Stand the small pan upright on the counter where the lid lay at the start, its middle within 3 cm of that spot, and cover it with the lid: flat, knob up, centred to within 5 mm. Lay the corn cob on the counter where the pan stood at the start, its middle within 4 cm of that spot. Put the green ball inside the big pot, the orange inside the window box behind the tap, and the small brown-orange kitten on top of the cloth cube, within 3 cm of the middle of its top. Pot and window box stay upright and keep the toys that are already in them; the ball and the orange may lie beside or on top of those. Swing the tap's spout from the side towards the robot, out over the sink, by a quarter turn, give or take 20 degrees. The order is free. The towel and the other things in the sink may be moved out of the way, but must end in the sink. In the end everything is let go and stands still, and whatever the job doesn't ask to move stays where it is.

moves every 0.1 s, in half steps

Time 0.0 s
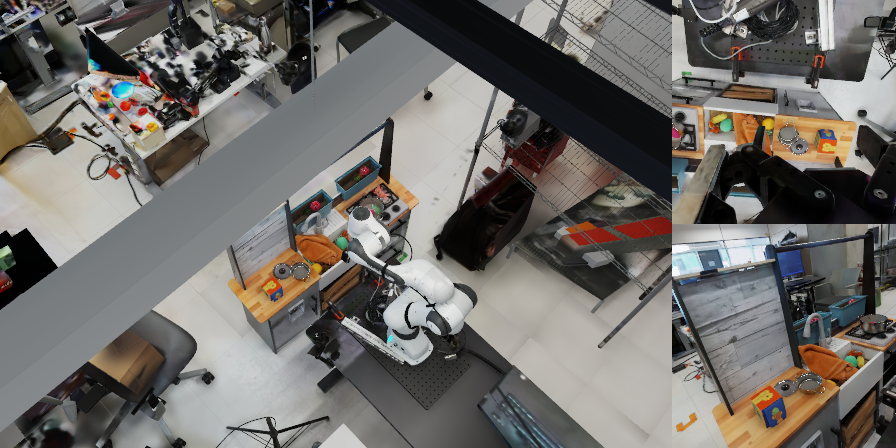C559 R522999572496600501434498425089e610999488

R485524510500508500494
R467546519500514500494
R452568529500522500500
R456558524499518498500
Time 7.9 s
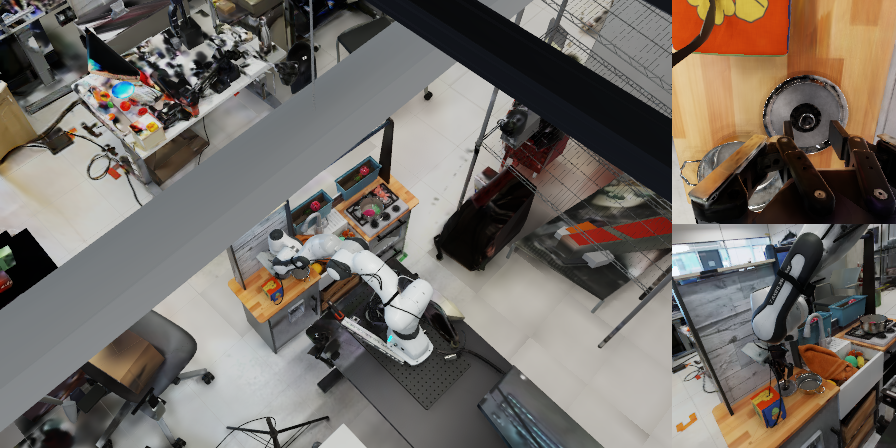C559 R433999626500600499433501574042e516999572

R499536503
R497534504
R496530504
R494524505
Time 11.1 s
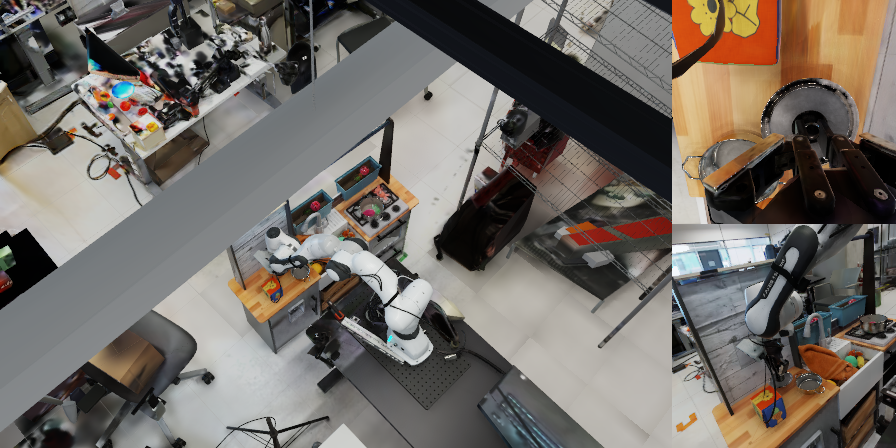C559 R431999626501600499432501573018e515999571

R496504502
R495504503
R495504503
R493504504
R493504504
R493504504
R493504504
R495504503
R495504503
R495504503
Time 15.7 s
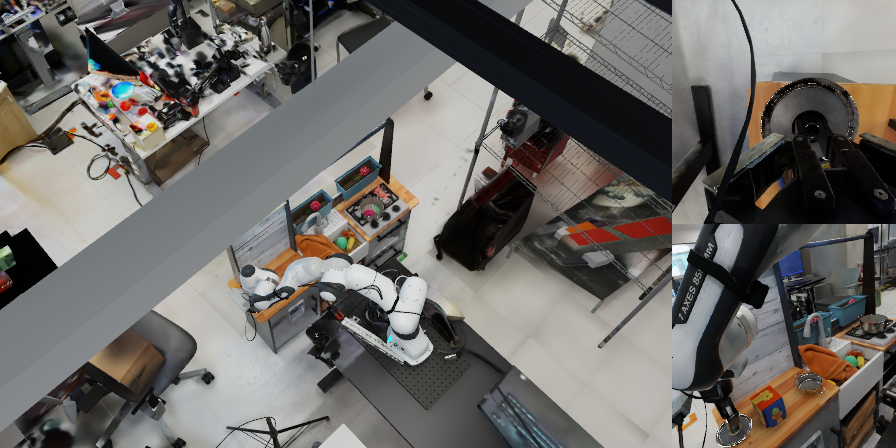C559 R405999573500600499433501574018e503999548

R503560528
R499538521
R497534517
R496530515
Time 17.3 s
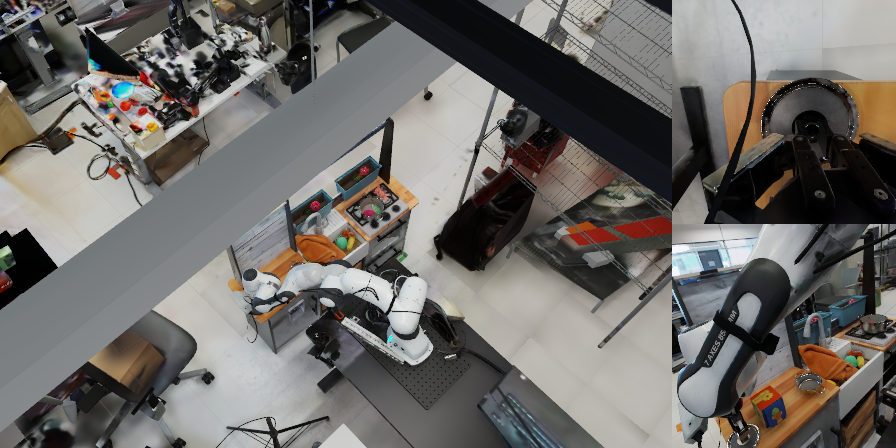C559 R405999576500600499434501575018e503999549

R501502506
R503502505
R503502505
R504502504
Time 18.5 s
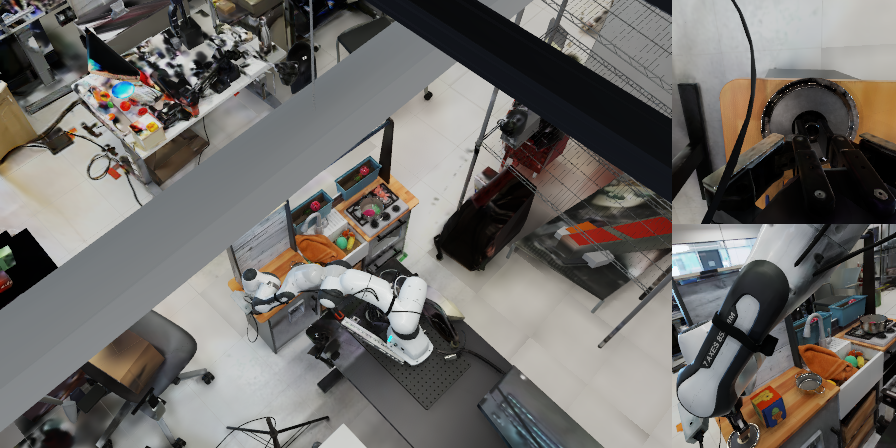C559 R405999577500600500432500574018e503999548

R502502499500500500516
R502502499500500500516
R502502499500500500516
R502500499500500500507
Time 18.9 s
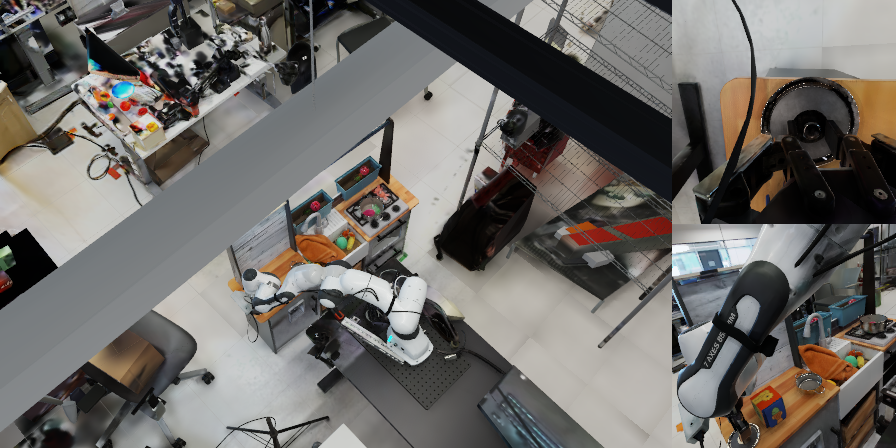C559 R405999577500600500432500574034e503999548

R502470499
R504438500
R517398507
R532362511
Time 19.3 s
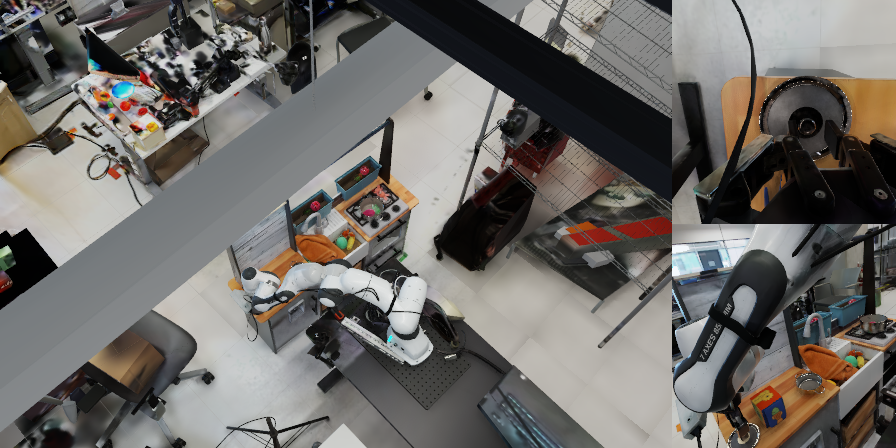C559 R404999578500600500432500574033e503999549

R559348524500492500500
R584348534499484498500
R602382543497474499500
R611416548497466499500
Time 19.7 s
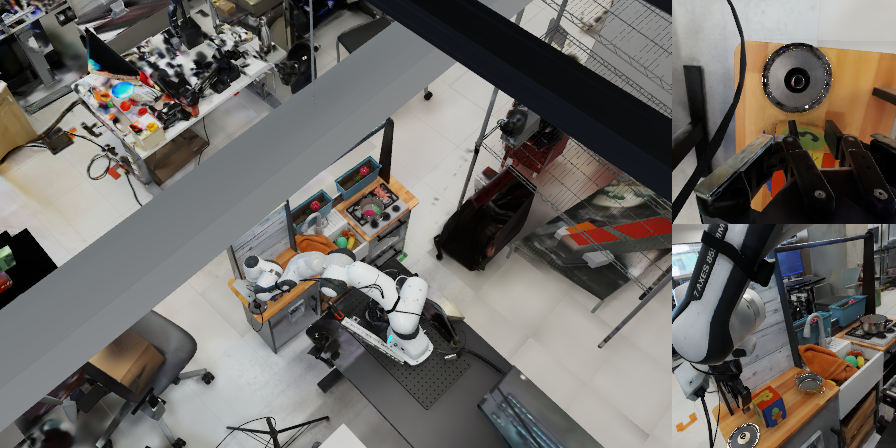C559 R411999585501600501427500568033e506999551

R598446536498468501500
R595468533499462503500
R588478532499458503500
R569478522499464503500
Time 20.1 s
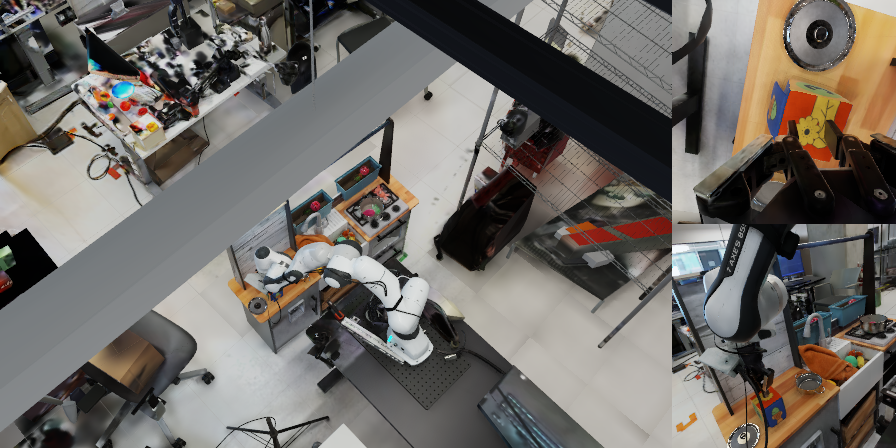C559 R424999593502600500416502555033e511999556

R570480528500460504500
R568482533500456504500
R557482525500464504500
R563484531500462504500
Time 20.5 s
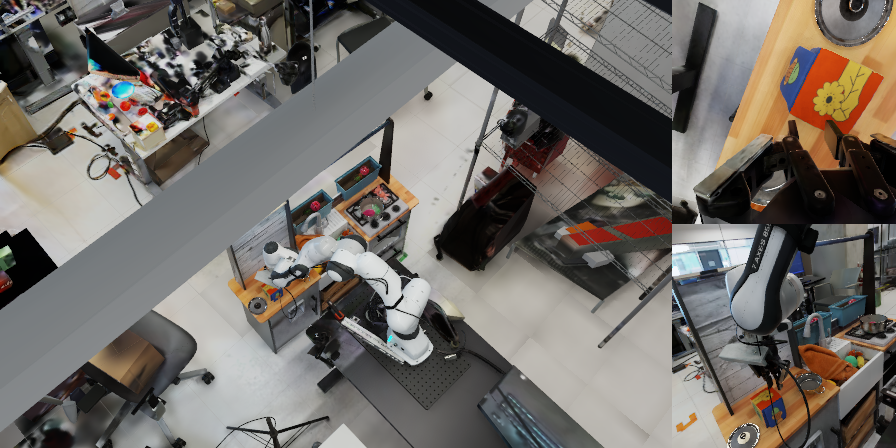C559 R433999600503600499408503539033e515999561

R564484535501458506500
R553482525503464505500
R558484531503460505500
R562484534502456504500
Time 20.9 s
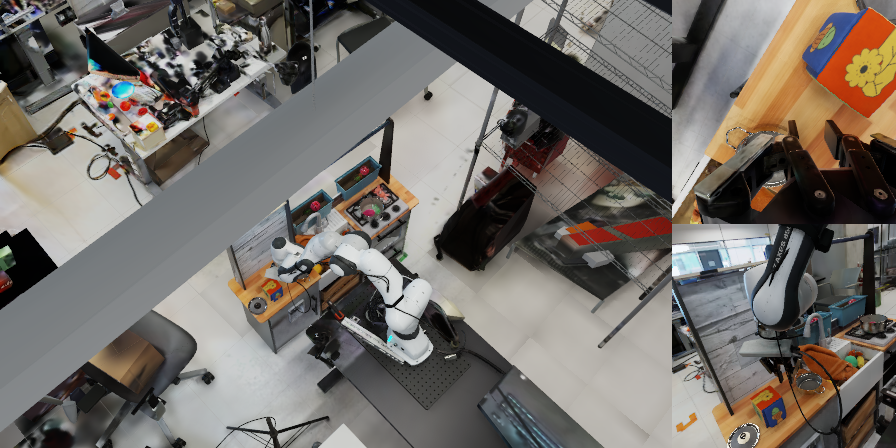C559 R441999607502600499403503522033e519999566

R550484524500462504500
R555484531500462504500
R560486535501458506500
R549484527503464505500
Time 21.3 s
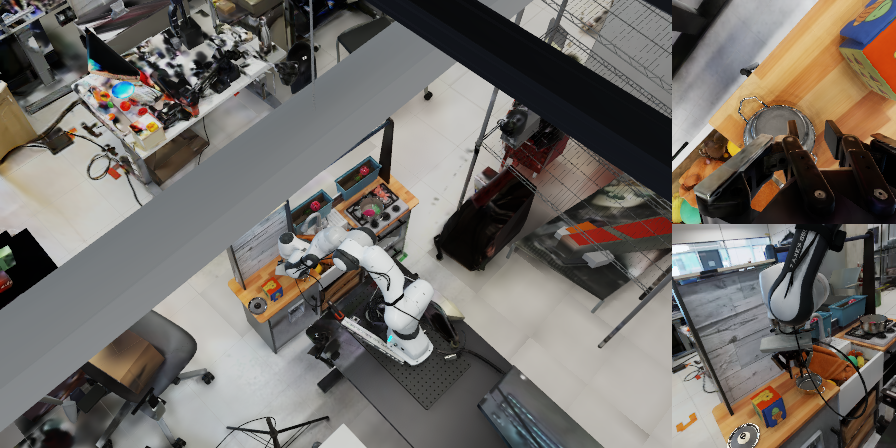C559 R450999614503600499400503505033e523999571

R554486531503460505500
R557488534501456506500
R546486524501462506500
R550488529501462506500
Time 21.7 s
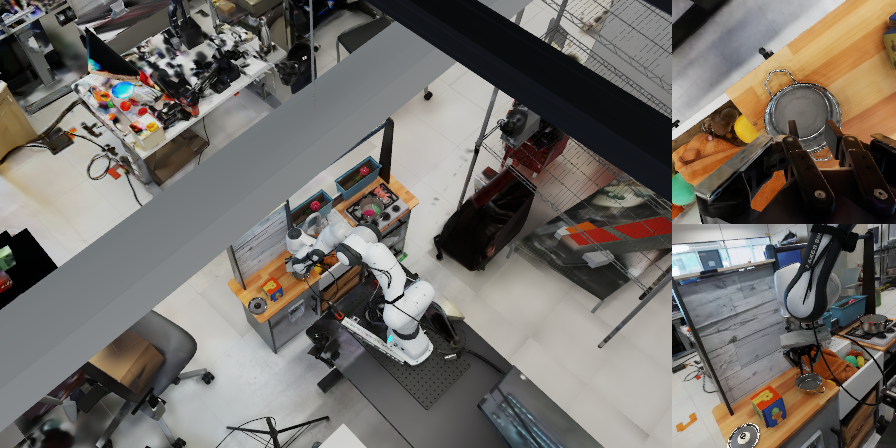C559 R458999621503600499401502487033e527999576

R550490529503462505500
R545490527503462505500
R533500517503470505500
R520508508501476506500
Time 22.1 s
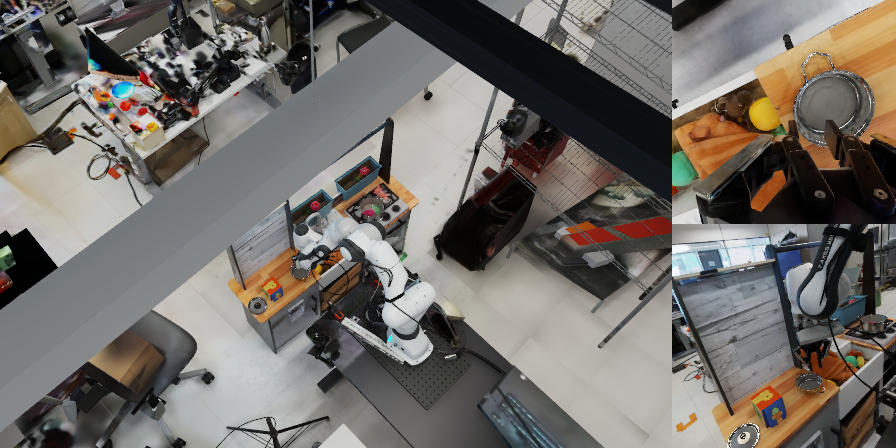C559 R466999627503600499404503473033e531999579

R510514502501482506500
R501516497502484508500
R497514499504486507500
R496512500504488507500
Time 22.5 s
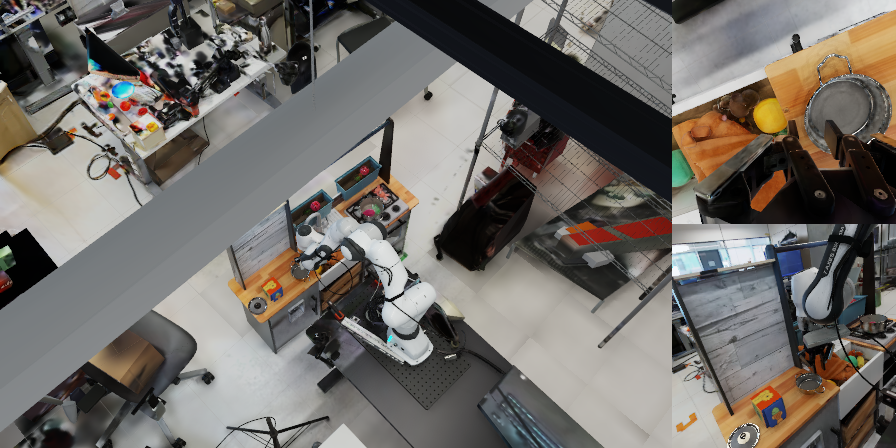C559 R469999627503600498406502467033e532999581

R495508503504490507500
R494506505503490505500
R495506507503490505500
R491502509504490507500
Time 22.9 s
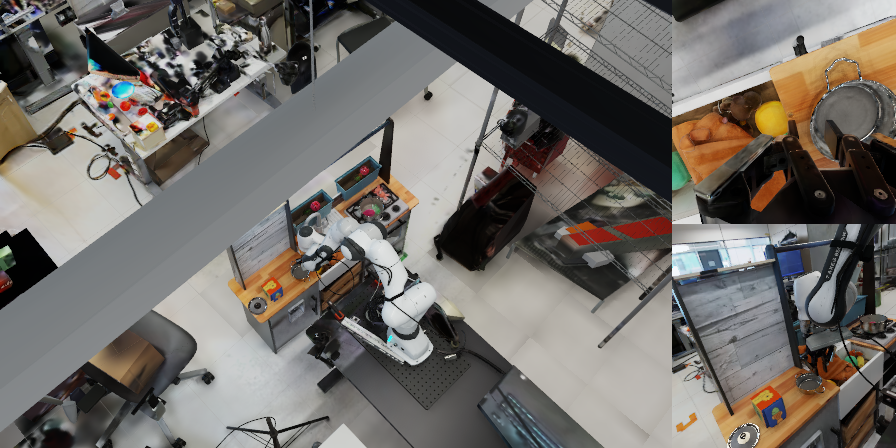C559 R470999627503600498406502465033e532999582

R488498508504492507500
R486494507505494506500
R483492506505494506500
R482490504505496506500
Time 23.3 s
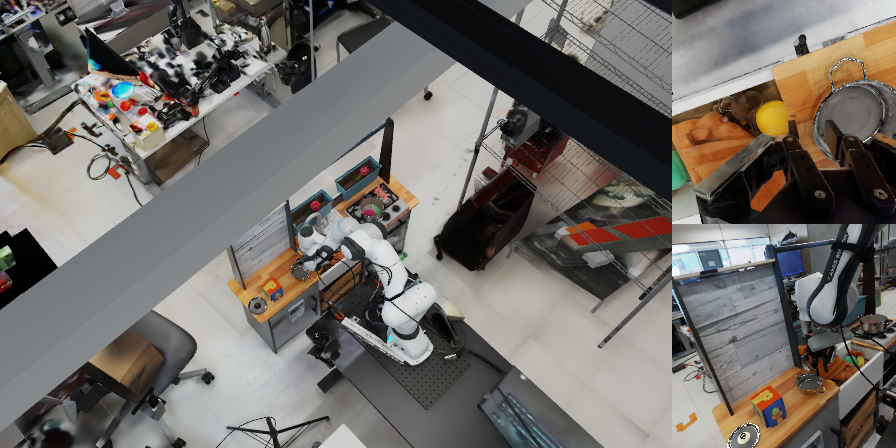C559 R470999628502600498407502464033e533999582

R482490504504496504500
R487492500
R491494500
R496496500
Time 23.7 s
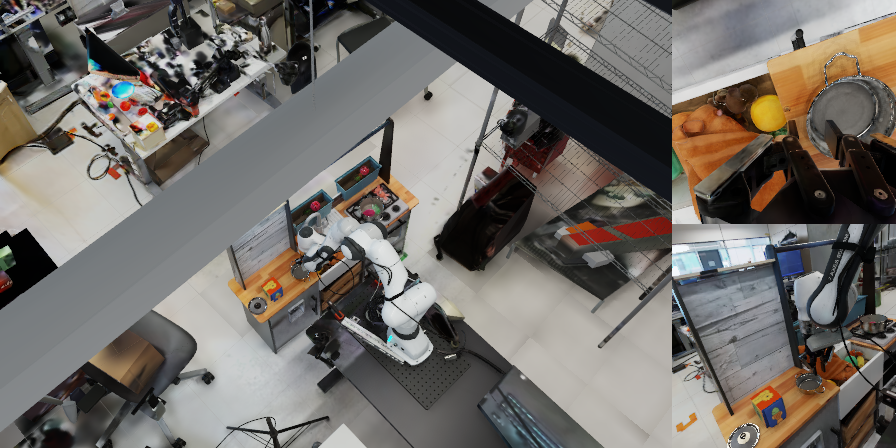C559 R468999628501600500408501461033e533999582

hold
hold
hold
hold
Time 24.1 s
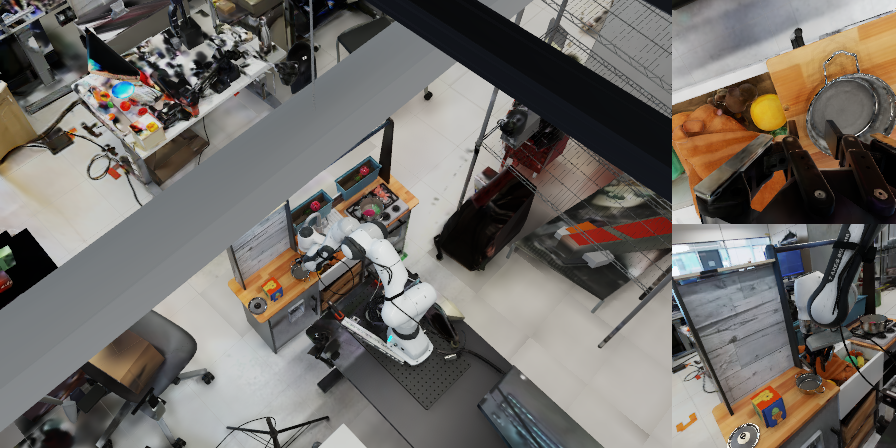C559 R468999628500600500407500462033e533999583

hold
R499510498
R497522499
R497532499
R496540500
R493540504
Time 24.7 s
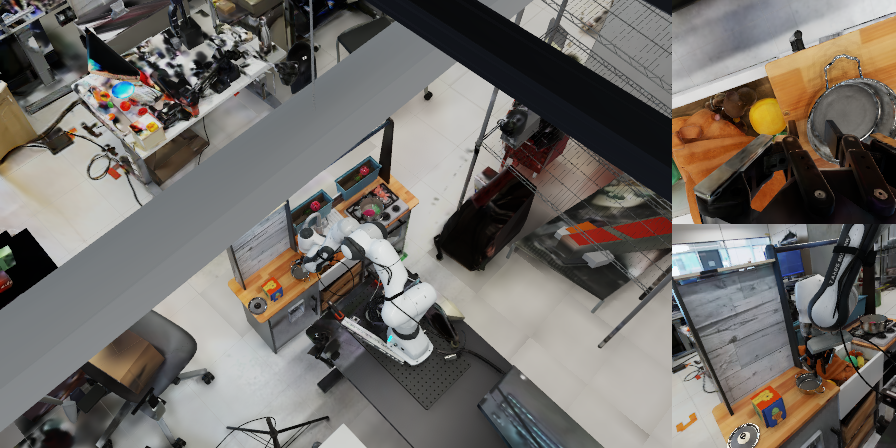C559 R469999627501600499407500463033e533999583

R492538506
R493534508
R495528507
R495524507
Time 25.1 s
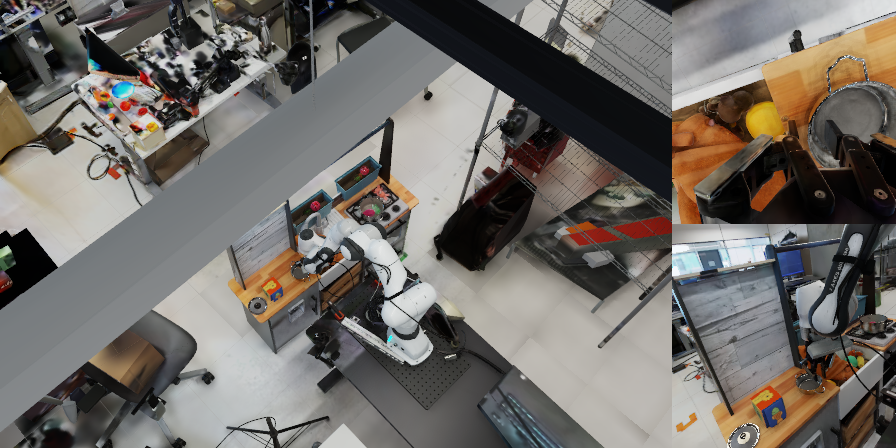C559 R468999627500600499407500463033e532999584

R495520507
R497514508503498501466
R497510508503498501466
R499508507502498499470
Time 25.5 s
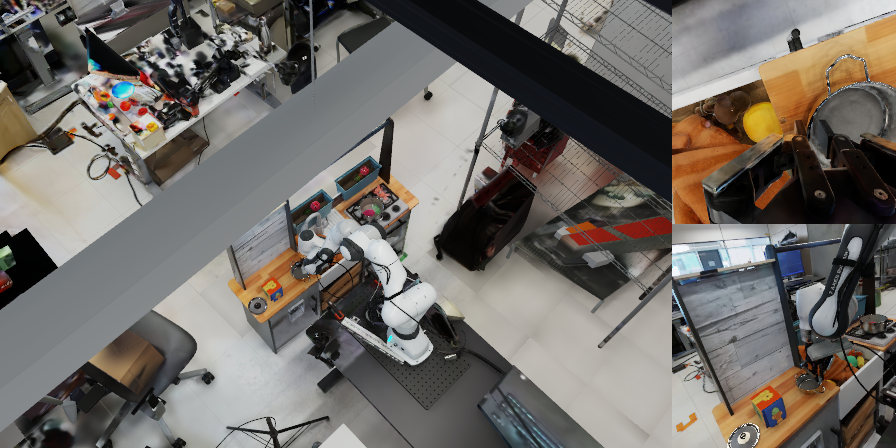C559 R468999627499600499407499463015e532999584

R500506509504498498480
R502506508504498498490
R501508506502498499491
R503508505502498499491
